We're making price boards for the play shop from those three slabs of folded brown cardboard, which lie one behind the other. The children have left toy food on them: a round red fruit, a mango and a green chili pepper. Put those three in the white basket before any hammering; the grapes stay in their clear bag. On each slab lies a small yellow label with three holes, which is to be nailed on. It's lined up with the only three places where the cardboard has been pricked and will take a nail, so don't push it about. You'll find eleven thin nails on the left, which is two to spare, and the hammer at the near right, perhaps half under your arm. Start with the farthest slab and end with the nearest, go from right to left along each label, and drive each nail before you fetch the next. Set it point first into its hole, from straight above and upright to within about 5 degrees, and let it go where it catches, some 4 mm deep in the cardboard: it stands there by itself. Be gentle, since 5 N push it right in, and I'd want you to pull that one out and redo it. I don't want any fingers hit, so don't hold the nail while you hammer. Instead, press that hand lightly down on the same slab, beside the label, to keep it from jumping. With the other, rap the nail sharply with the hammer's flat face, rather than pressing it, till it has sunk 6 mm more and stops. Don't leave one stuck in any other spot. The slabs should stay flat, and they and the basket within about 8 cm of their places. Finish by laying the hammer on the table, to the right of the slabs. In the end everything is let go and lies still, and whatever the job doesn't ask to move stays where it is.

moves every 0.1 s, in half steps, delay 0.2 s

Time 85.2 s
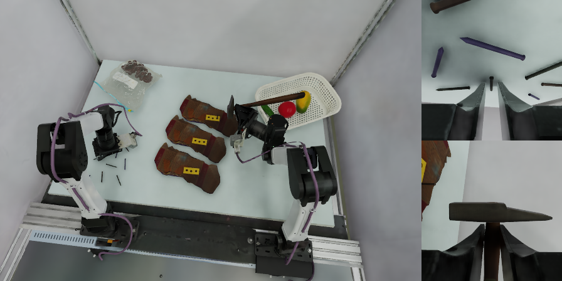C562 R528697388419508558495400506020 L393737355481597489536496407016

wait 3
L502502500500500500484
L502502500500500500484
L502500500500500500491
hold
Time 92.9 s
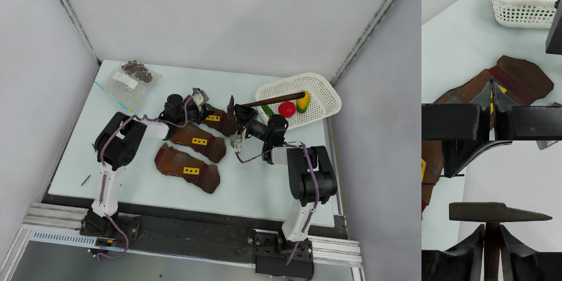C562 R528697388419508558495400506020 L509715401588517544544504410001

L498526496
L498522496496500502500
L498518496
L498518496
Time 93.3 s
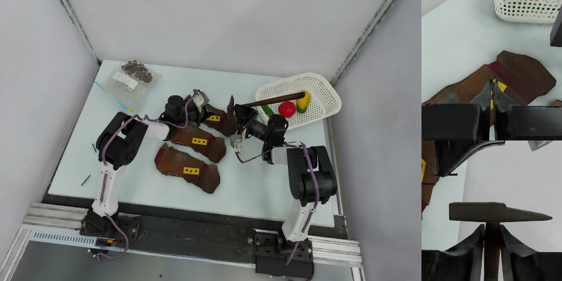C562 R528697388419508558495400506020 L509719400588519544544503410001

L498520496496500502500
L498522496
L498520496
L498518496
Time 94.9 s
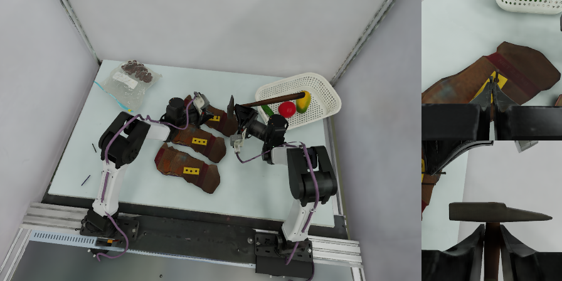C562 R528697388419508558495400506020 L509723400587522544545501411001

L499512494
L499510494
L499510494
L500504496
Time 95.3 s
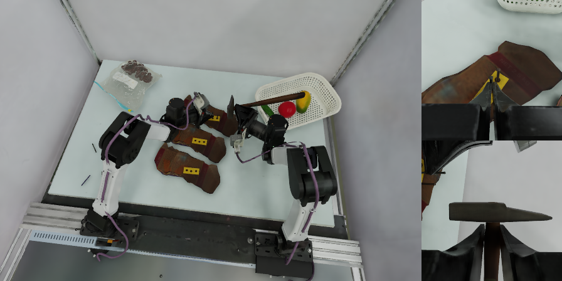C562 R528697388419508558495400506020 L508724400587522545546502411001

L502504496
L502504496
L500504496
L500504496
L500504496
L502504496
L502504496
L500504496
L500504498
L500504498
L500504496
L502504496
L500504498
L500504498
L500504498
L502504498496502500526
L500504498496502500526
L500502498498502500522
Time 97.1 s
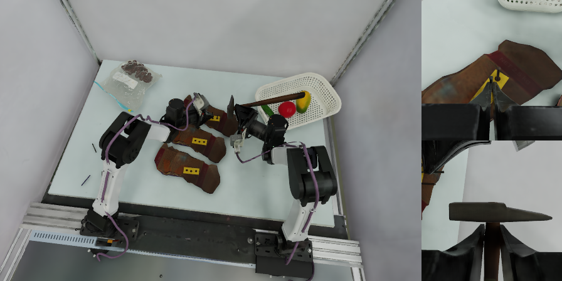C562 R528697388419508558495400506020 L508724400587522545546502411003

L503486508
L503476512508498495500
L503474514510498495500
L503476514510498495500
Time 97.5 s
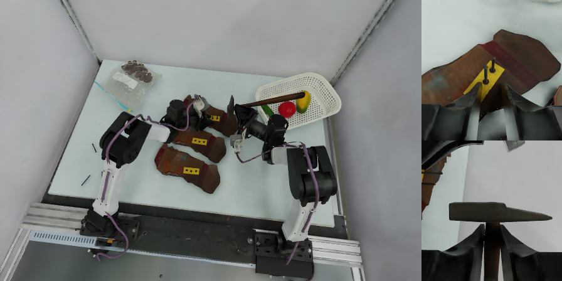C562 R528697388419508558495400506020 L508728398587526542544498410026

L503466514510498495500
L505458512512500495500
L503444514514500495500
L504426516515500492500
L495410529517504494500
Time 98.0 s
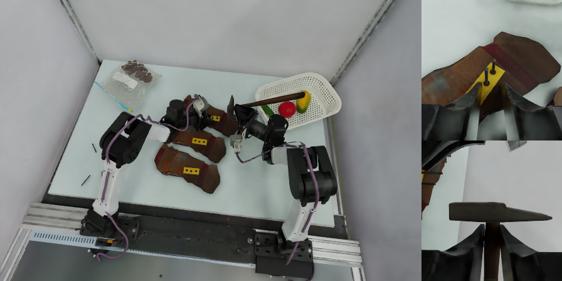C562 R528697388419508558495400506020 L508727398587525542544499410026

L486396542521510494500
R480500516502500502490 L478408557520516498483
R459502530 L465430566516518502483
R442502546505500506490 L460470558509520509487
R431508553503500506490 L463510546501522514500
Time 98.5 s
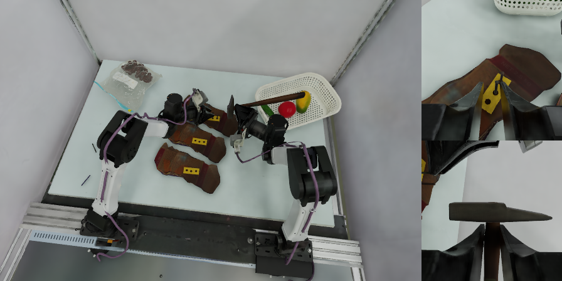C562 R528697389419507558495400505020 L507719404589521540541503409016

R435514551503502506490 L474554523491520515500
R443512552503504506490 L481582506486518516500
R458514544503506506490 L487586491483512514500
R468516538502506504490 L493568491487510509500
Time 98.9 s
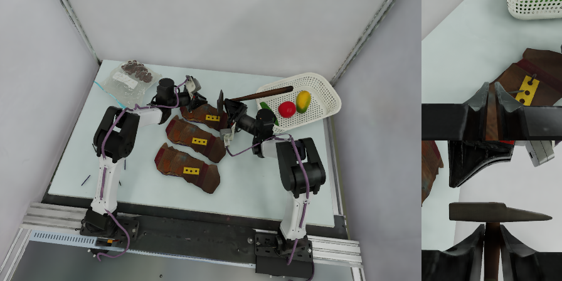C562 R517698395417505556497400503020 L501717414591521535535507406008

R482526524502506504490 L497542494493506507500
R491532515 L498528498494504505500
R497524508 L498518502
R497514506 L498516504
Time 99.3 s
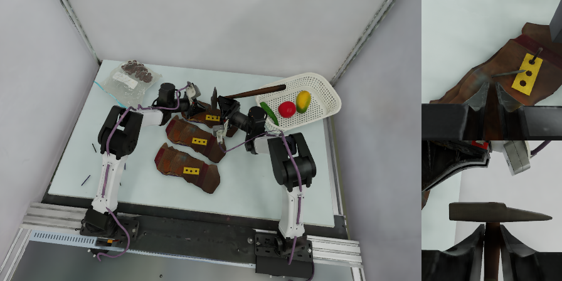C562 R513701400418504557498400503020 L500728412591528530531501405008

R496500504 L498514504
R496494504 L498514502
R496496504 L498514502
R496498504 L498514502
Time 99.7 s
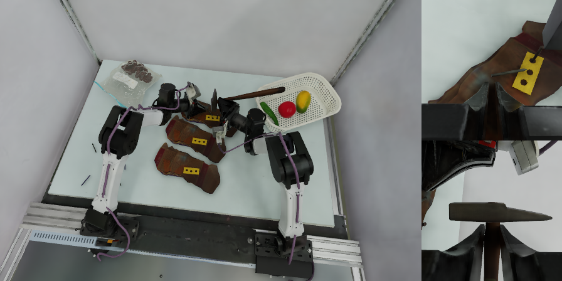C562 R513703400418504557498400503020 L500729412591528530531500405008

R496500502 L496514502
R496502502 L496514502
L496512500
L496512498
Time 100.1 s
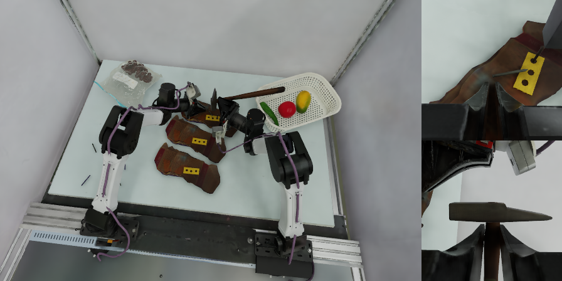C562 R512703401418502558499400502020 L500729412592528529530501405008

L496512498
L496512498
L498512498
L498512498
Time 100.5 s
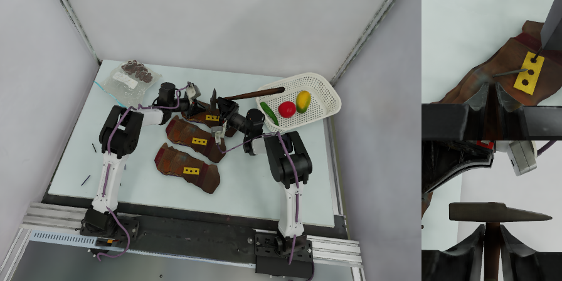C562 R512703401419502558499400502020 L500729412592528528529502404008

L498512496
L496510498
L496510498
L496510498
L498510496
L498510496
L498510496
L498510498
L498510498
R513490493 L503478506508500497500
R526482483498498498490 L509448513517502492500
R551470467 L512412519525502489500
R575460450496498496490 L512376523533504487500
R602450433 L511364527537500486500
R611444428500498496490 L509352531539498486500
R599458427501496494490 L501348534535482490500
R583480427497494492490 L494346535530470495500
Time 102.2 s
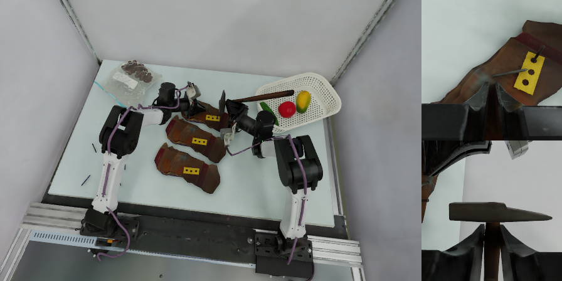C562 R523700396420504559499400505020 L500729413591528529530502405008

R558500436495490492490 L489360529520452502500
R544512441491490495490 L490378521511440507500
R529516453491490495490 L501400508503438506500
R520514458494492497490 L506414499498438504500
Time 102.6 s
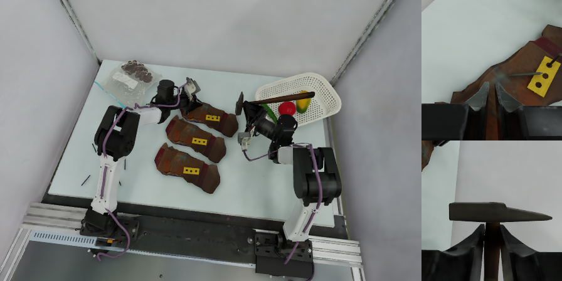C562 R537694389421504561497400503020 L496724417583534545545508411008

R508510465496492496490 L504418498496440500507
R503508470496494498490 L500418498494440499507
R501506474496494498490 L502412500496440496509
R502504478496496498490 L506408499495440494500
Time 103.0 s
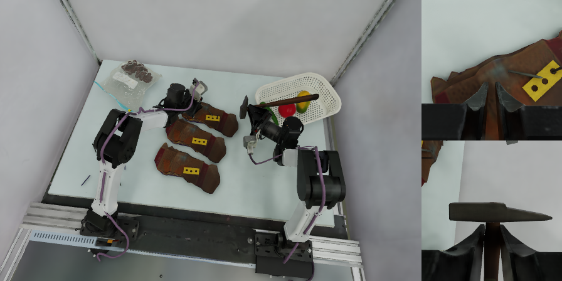C562 R541695386420506559496400504020 L495726413562549561567508426012

R502504478 L512402503497440490505
R502504478 L519396506499440488500
R502504482 L521400506499440486500
R501504488 L521408506498438484500
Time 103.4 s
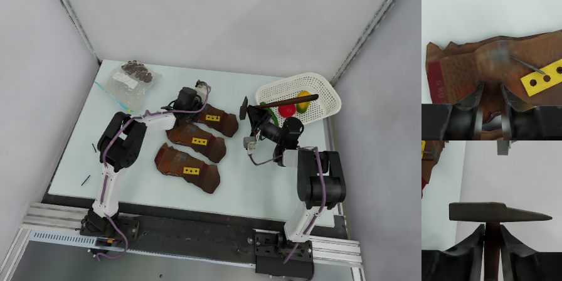C562 R541695385419506559496400505020 L493729409538563568583508446019

R502506496 L521424504494438484500
R500508498 L518448498491438487500
R500506500 L520464498487442487500
L522470498489444487500
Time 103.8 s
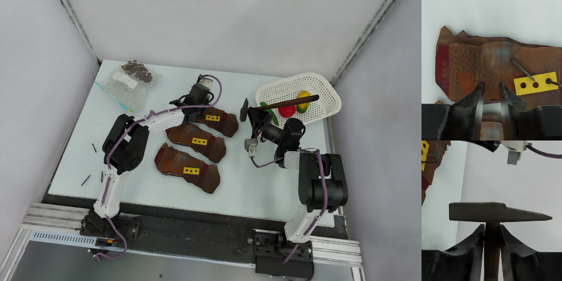C562 R541695383419507558495400505020 L494723408517569571595508469020

L535458512496452482500
L547444525504460478500
L556444536512472477500
L561450542518482476500
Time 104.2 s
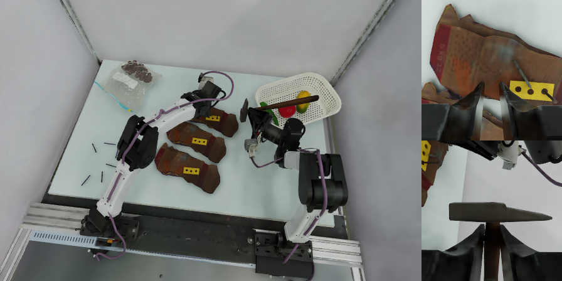C562 R541695383418507557495400506020 L496725407499576565599509492020

L550464533516490478500
L543474526514494482500
L536472520514496482500
L539462524516496482500
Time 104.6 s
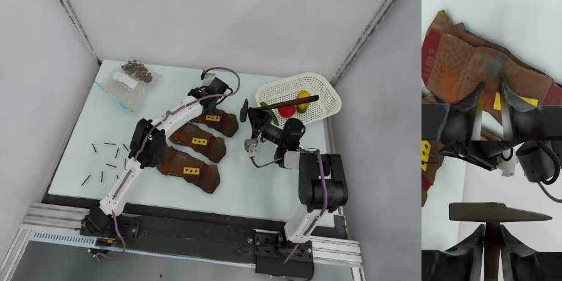C562 R541695383418507557495400506020 L500728410494577564600508500020

L539454524518496480500
L539452524518498480500
L541452526520498478500
L543452528520500478500
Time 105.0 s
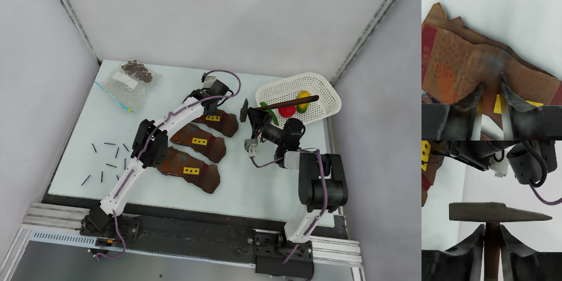C562 R541695383418507557495400506020 L500730410493577563600509500020

L543452528520500478500
L543452528520500478500
L543452528520500478500
L543452526520500478500
L543454526520500478500
L536456522516500480500
L528462517512500485500
L518466514509500489500
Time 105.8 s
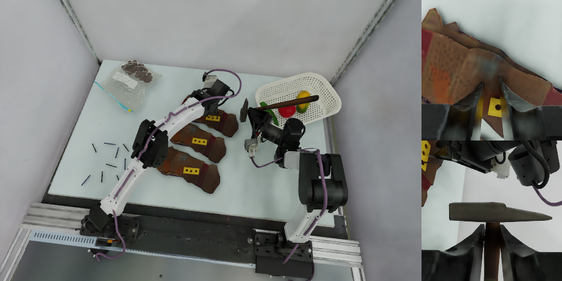C562 R541695383418507558495400506020 L503729412496575566600504501020

L509470511507500491500
L507472507505500493500
L503474506
L500478502
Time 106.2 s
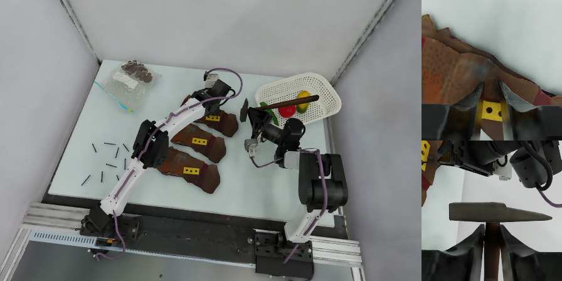C562 R541695383418507558495400505020 L505727413499573569600501501020

L498482500
L498488500
L496498500
L496508498
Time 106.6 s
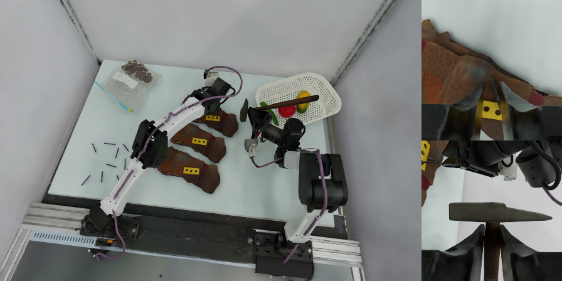C562 R541695383418507558495400506020 L506724414500571570600499501020

L496512498
L496512498
L496510498
L496510498
L496510498
L496510498
L496510498
L496510498
L498510498
L504512496496498504500
L510514495494498505500
L512514497494496505500
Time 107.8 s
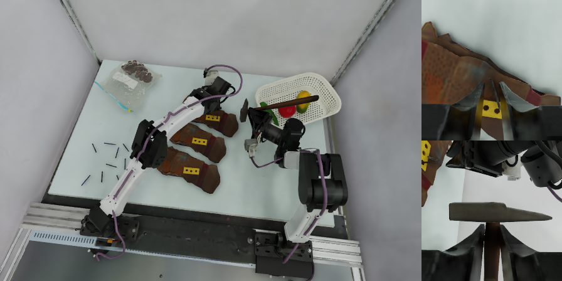C562 R541695383418507558495400506020 L506723414500571570600498501020

L507526493495496507500
L498540484491498509500
L496544480491498511500
L499536486495498509500
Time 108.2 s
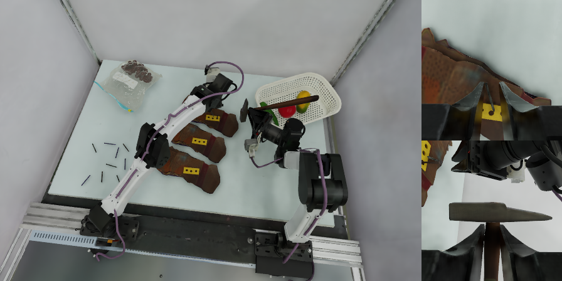C562 R541696383418507558495400506020 L507721415501571570600497502020

L499536490495498507500
L501538492497498506500
L499540492497498506500
L501540492497498506500
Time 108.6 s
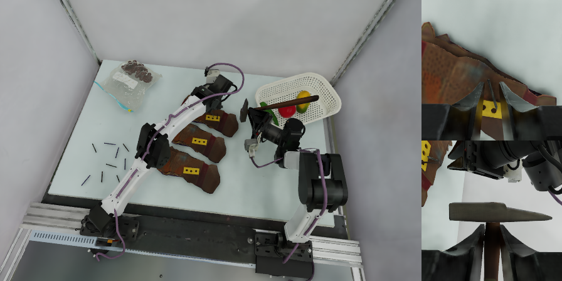C562 R541696383419507558495400506020 L507723414499573569600499502020

L501540492497498506500
L504530496
L504534496
L504536496499498506500
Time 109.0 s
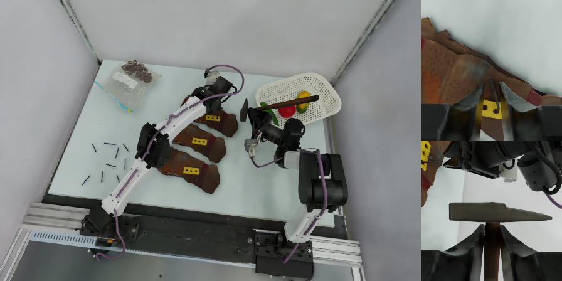C562 R541696383419507558495400506020 L506725413498574568600500502020

L504536496499500506500
L504532498
L504530496499498506500
L504532496
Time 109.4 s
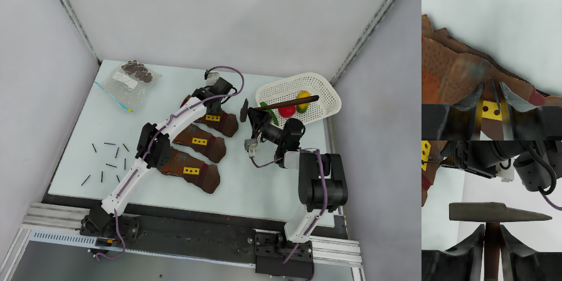C562 R541696383419507558495400506020 L506727413498574567600501502020

L504530496
L501530494499500506500
L501530494499500506500
L501532494497500506500
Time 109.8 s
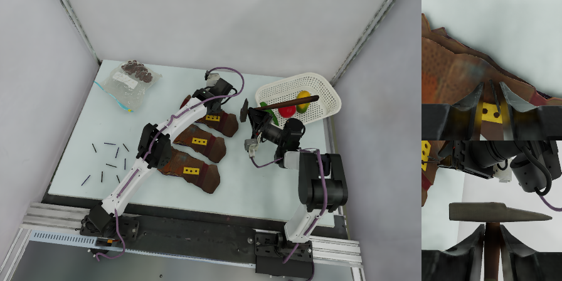C562 R541696383419507558495400506020 L506728413498574567600501503020

L504528496
L504530496
L501532494499498506500
L501534494499500506500
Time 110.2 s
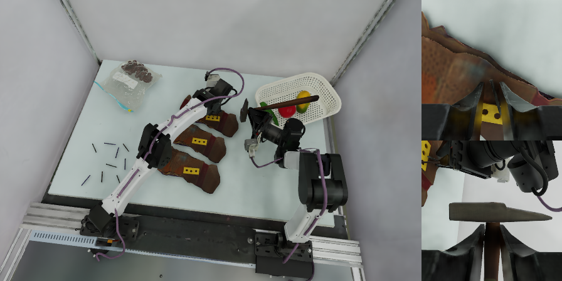C562 R541696383419507558495400506020 L506729413497575566600502502020

L501532494499500506500
L501532494499500506500
L500500500500500500500
hold
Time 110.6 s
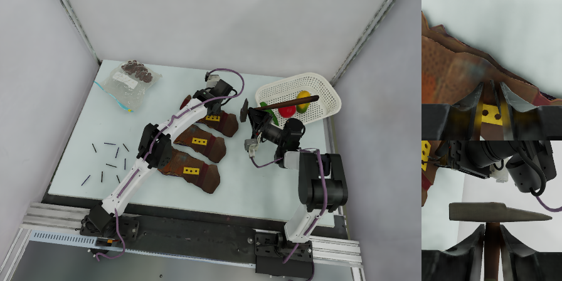C562 R541696383419507558495400506020 L506730413497575566600502503020

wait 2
L500502500500500500480
L500502500500500500480
L500502500500500500488
hold
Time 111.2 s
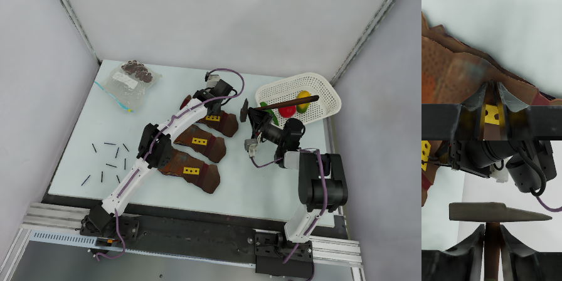C562 R541696383419507558495400506020 L506730413497575566600502502001

hold
hold
hold
hold
hold
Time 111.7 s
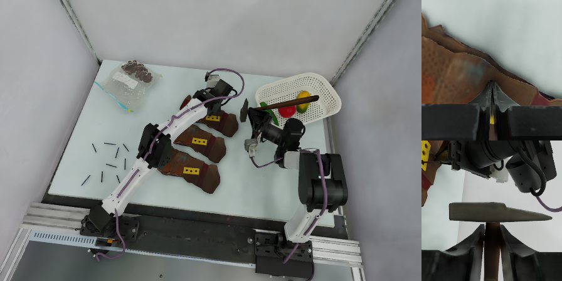C562 R541696383419507558495400506020 L506730413497575566600502502001

hold
L500488500
L500476502504500498500
L502456504506500495500
L505442506509500493500
L518410518519504486500
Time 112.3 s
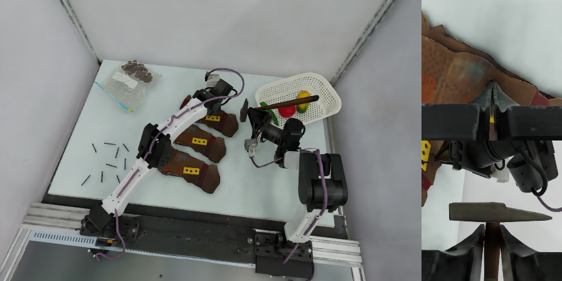C562 R541696383419507558495400506020 L506730413497575566600502502001

L527384529526508479500
L517358526536520474500
L502342522542532474500
L468358499540544480500
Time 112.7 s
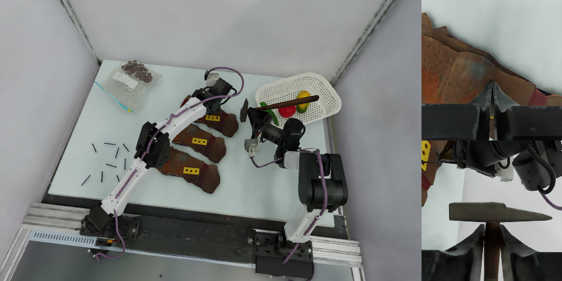C562 R541696383419507558495400506020 L506726413499573568600500501001

L454356505546550479500
L431392497541550486500
L420428486533550493499
L417456476528550499500
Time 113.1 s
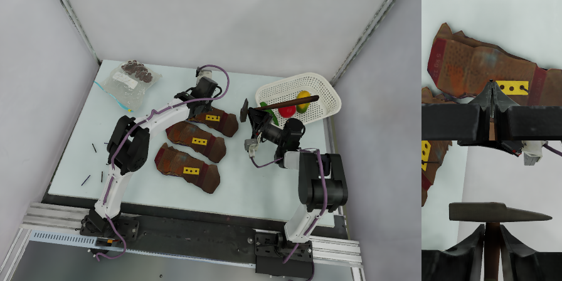C562 R541696383419507558495400506020 L497713407515567573599496484001

L418470468524550502499
L418474466524550504500
L418474466524550504499
L416478468525550506499
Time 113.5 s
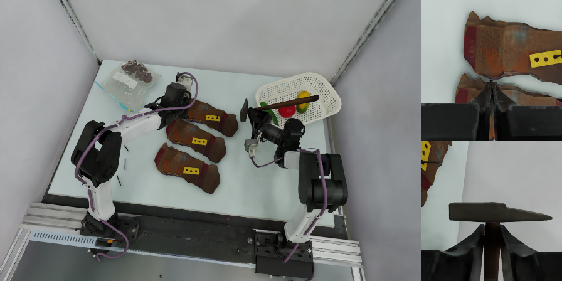C562 R541696383419507558495400506020 L475713398528564571593499464001

L416486466523550508500
L414500467519544508500
L410510465515540507499
L415518473509530505500
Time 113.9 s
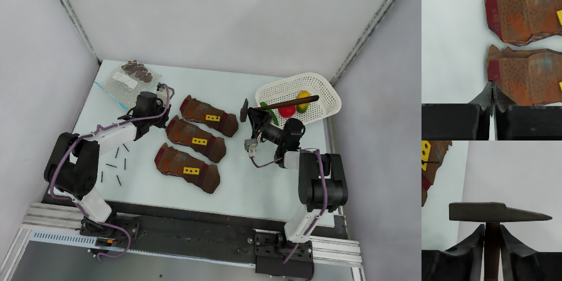C562 R541696383419507558495400506020 L459715390536564568587504451001

L420520480506522503500
L440524488502514502500
L457530488498510500500
L477530492498508498500
